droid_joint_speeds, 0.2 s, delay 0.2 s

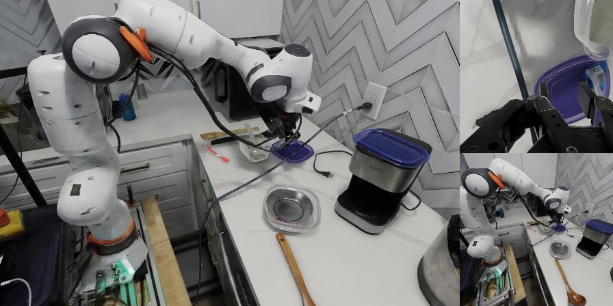R joints -13 3 9 -115 18 129 -7, 617 6 133, 19 23 -95, 11 96 26, 37. Camera 119 -564 582, 36 74 -57, 90 -44 -2

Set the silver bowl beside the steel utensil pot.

[-0.13, -0.13, -0.20, -0.10, 0.20, -0.20, -0.26, 0.66]
